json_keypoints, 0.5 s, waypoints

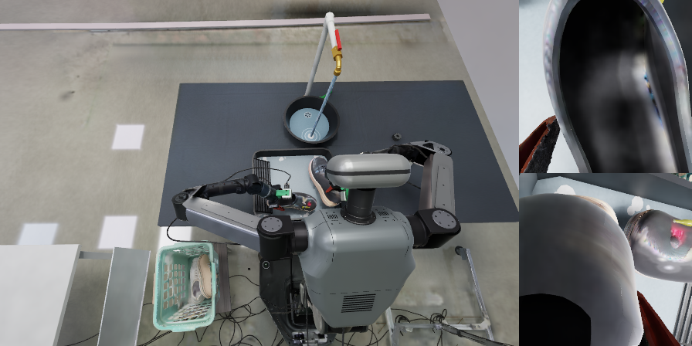R 228 -54 142, -21 41 -89, -8 90 43, 10. L 201 156 79, -15 -61 -78, -99 15 7, 73. Camera -67 288 1166, 36 -2 -93, -6 -100 0
{"right": {"points": [253.6, -103.5, 248.0, 229.2, -67.8, 135.2, 226.6, -41.0, 148.1]}, "left": {"points": [218.5, 229.3, 172.4, 155.0, 163.3, 82.0, 246.6, 149.4, 75.5]}}

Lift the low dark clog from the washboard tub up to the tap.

{"right": {"points": [253.7, -103.6, 248.2, 228.9, -63.4, 137.4, 227.2, -45.4, 146.1]}, "left": {"points": [240.7, 263.2, 224.9, 197.6, 185.7, 139.9, 249.0, 177.5, 137.3]}}
